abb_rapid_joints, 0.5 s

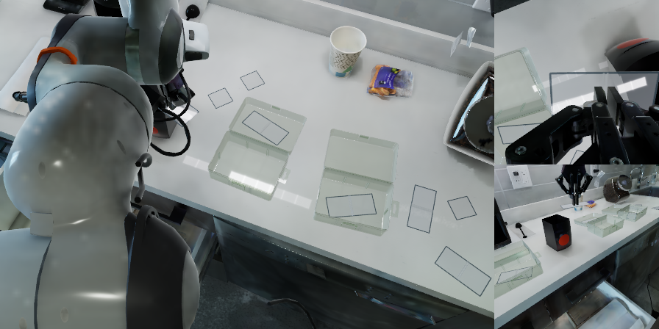R joints -1 -4 6 -125 2 123 40, 525 56 182, 3 2 -100, 58 81 4, 6. Camera -1 -151 962, 45 4 -89, 9 -100 0
MoveAbsJ [-1.1,-4.5,6.5,-125.4,1.6,123.4,39.5], vmax, fine, tool0;
g_MoveTo 5.6;

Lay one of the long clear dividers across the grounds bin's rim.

MoveAbsJ [4.3,5.8,11.7,-114.2,-2.1,120.8,71.2], vmax, fine, tool0;
g_MoveTo 0.0;
